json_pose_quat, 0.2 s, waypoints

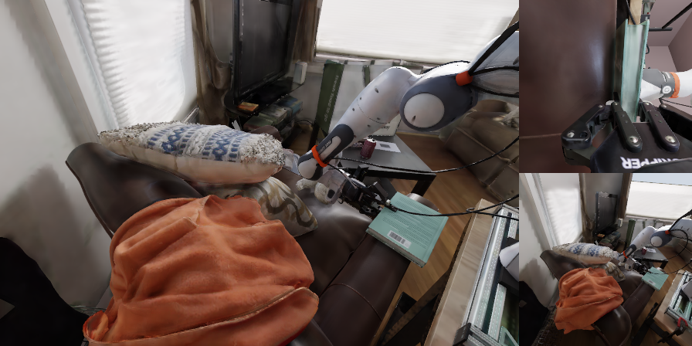R 306 -88 206, -100 0 -2, -2 2 100, 26. Camera 235 619 717, 57 -58 -58, -68 -73 7
{"arm": {"position": [0.306, -0.088, 0.206], "rotation": [0.501, 0.499, -0.509, -0.491], "gripper": 0.026}}

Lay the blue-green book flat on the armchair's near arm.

{"arm": {"position": [0.306, -0.089, 0.204], "rotation": [0.500, 0.498, -0.510, -0.492], "gripper": 0.000}}
